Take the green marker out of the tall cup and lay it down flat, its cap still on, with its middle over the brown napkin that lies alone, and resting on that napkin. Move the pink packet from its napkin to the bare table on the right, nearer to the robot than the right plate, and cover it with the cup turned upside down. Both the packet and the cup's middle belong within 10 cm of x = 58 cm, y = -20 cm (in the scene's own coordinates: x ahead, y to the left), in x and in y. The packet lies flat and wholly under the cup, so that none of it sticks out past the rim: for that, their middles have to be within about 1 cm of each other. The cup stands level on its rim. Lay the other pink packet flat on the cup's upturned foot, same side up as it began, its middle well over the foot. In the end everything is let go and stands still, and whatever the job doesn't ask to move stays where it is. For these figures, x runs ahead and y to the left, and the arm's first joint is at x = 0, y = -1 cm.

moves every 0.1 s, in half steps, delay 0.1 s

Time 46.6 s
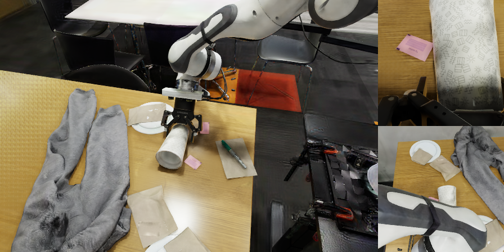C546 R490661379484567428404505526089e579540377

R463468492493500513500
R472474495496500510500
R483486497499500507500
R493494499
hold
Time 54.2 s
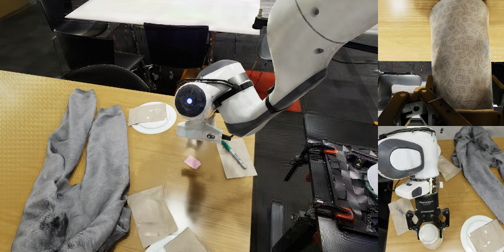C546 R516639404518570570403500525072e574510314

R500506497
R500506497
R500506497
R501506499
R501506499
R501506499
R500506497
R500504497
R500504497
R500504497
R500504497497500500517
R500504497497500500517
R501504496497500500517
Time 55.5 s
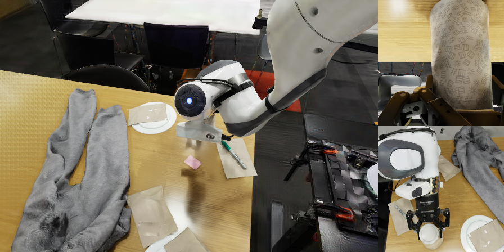C546 R516639404517570569403499525075e574510315

R503500497499500499510
R500474486
R495452470
R490420442499498499500
R488394415497496494500
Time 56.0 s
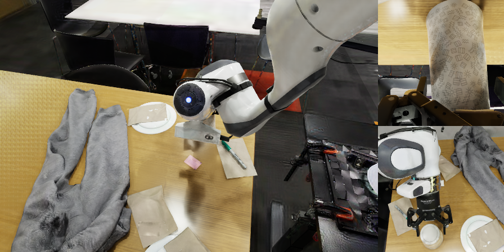C546 R514639402516571569403498524088e575509315

R493412410487484490500
R502444412479472487500
R516486429473464485500
R523514445470460482500
R519530452467458485500
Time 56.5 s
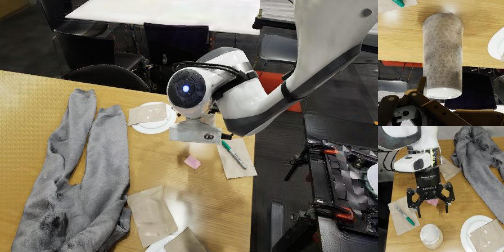C546 R508629388509576564401502512088e582500314

R515538456467456485500
R511538457466456486500
R509536456466456486500
R509536453466456486462
R509534453466454486462
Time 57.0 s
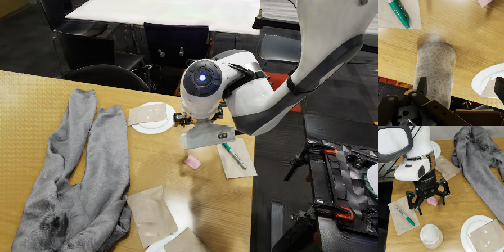C546 R506637381500587549402509485087e584498321

R509536453467454485465
R511536455469454486475
R511536455469454486485
R511538455467454488494
R509540456469454489500
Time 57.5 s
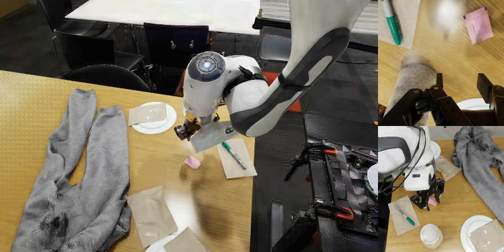C546 R504644373496595529410509458050e583499331

R508540457470454488500
R510534470479466490500
R507536473482470490500
R505538474484472490500
R504538473484472490500
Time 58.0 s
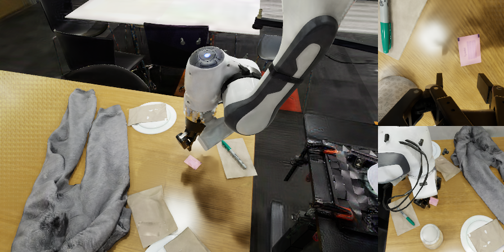C546 R504648367495599512421504439050e584500341

R505538477487476490500
R510532484491482492500
R511530486493484490500
R511530483491482489500
R511530480490482487500
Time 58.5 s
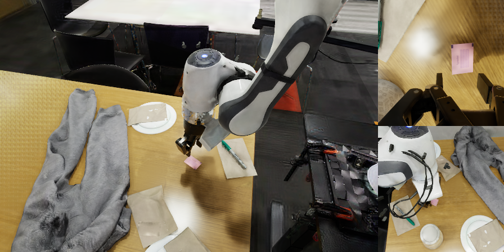C546 R502651364495600505428500430050e583502346

R514530483491484489500
R515528487493486490500
R518524490496490490500
R517520491497492489500
R517518491498492490500
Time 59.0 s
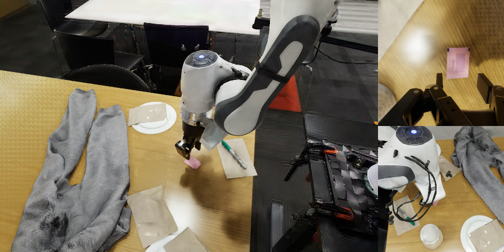C546 R502653363495600501432497426050e583504348

R517518491498494490500
R520518491498494490500
R517516494500496492500
R510510496500496494500
R503504497
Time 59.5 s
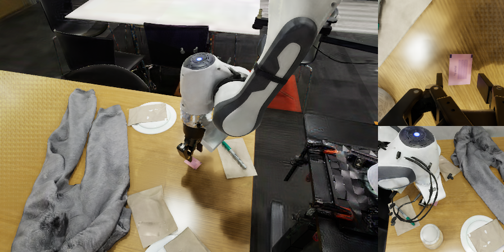C546 R504655362499600500434499425050e582505349

hold
hold
hold
hold
R503500503
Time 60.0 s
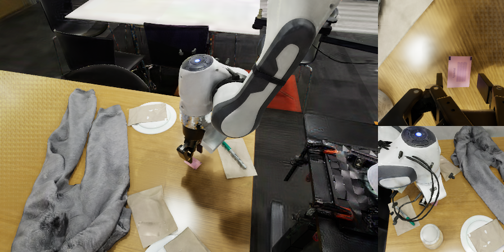C546 R504656361500600499435499424050e582505348

R503500506
R503500506
R503500503
hold
hold
hold
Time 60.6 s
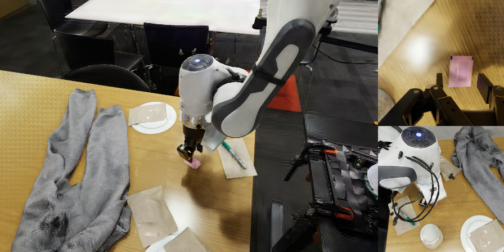C546 R504656362500600500435500424050e581505348

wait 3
R496508499
R491516494
R490526496
R490536496
R487538499
R486538500
R484532502
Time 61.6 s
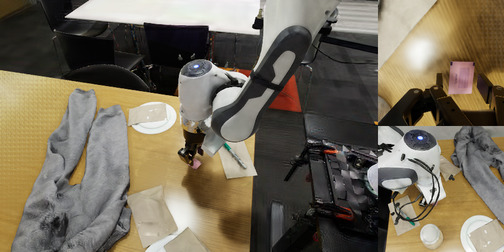C546 R505659361502600500436501424050e580507348

R483526503
R483520503
R483516503
R484512502
R484510502
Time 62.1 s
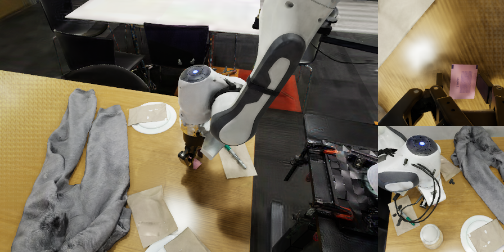C546 R504662361502600500435501424050e578509348

R486508500
R486508500
R486508500500502506477
R489508500500502503477
R492504500500502503480
